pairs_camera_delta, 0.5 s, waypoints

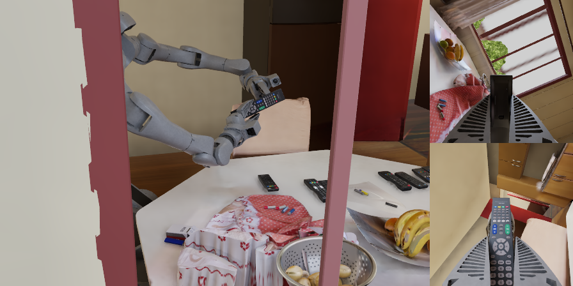R 147 -132 1843, 43 -53 73, 40 84 37, 52. L 212 -174 1866, 15 34 -93, -41 -83 -37, 40. Camera 834, 0 -94 -34

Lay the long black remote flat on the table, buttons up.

R: position x=+3 y=-3 z=-2 rotation rx=+0.2 ry=+0.6 rz=-0.1 grip=-12 | L: position x=+0 y=-1 z=-1 rotation rx=-0.1 ry=+0.1 rz=+0.0 grip=-40
